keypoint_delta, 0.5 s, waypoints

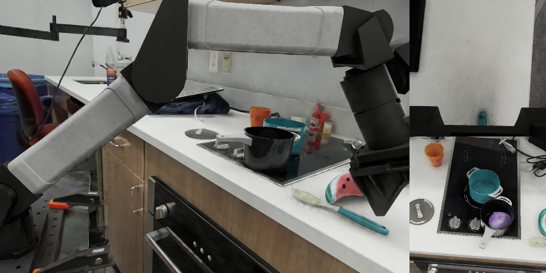R 280 190 364, 46 86 -23, -70 19 -69, 32. Camera 234, 2 28 96, 100 -7 0

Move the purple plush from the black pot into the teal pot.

R432401566511487576565479523
